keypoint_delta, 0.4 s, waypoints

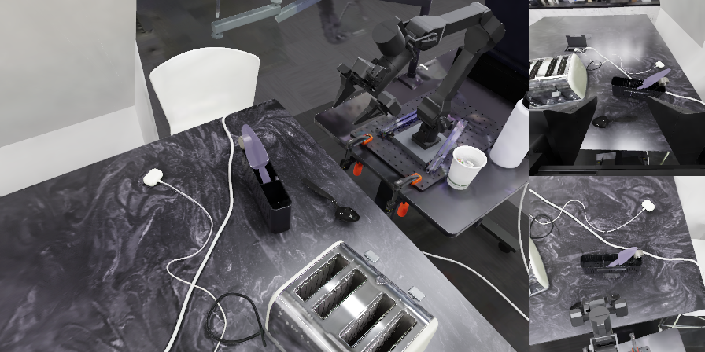R 205 665 808, -66 62 -42, -51 4 86, 75. Camera 981, 1 74 67, 100 -1 0

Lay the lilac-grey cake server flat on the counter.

R441573544461449504503484472
